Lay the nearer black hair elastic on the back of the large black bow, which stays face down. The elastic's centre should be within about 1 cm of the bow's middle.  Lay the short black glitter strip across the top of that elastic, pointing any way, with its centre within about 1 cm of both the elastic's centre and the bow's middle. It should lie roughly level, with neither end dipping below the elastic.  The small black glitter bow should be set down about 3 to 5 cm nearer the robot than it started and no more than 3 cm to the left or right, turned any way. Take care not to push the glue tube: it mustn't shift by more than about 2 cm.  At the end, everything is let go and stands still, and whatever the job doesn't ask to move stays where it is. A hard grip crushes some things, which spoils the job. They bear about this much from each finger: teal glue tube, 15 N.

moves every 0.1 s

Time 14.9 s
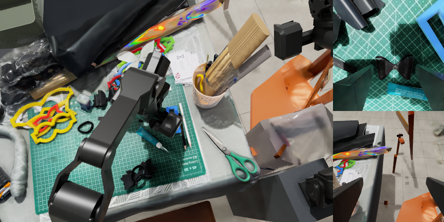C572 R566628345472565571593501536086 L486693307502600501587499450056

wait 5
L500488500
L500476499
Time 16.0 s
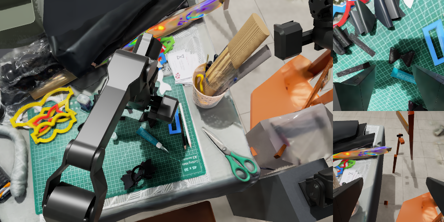C572 R566628345472565571593501536086 L482680311501600502597499477044

L480494515499458498492
L479495516499458498495
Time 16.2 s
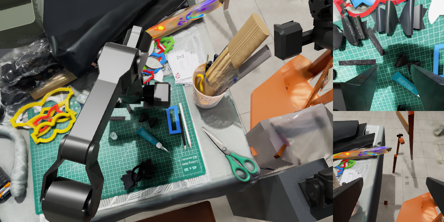C572 R566628345472565571593501536086 L477679314501600502600499507038

L482495515500462499492
L484496513500467499496
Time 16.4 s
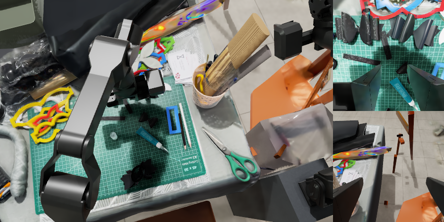C572 R566628345472565571593501536086 L474678317501600502594499533033

L489497509500477499495
L493498506500485499495
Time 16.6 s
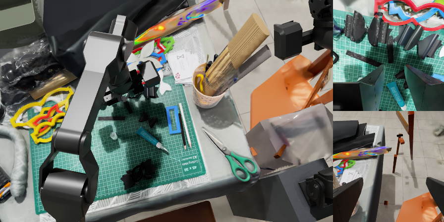C572 R566628345472565571593501536086 L472677319500600502589499546027

L496499503500493500500
hold
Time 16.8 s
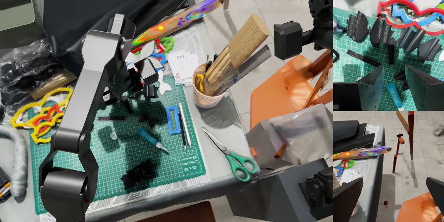C572 R566628345472565571593501536086 L471677319500600502587499550028

hold
hold
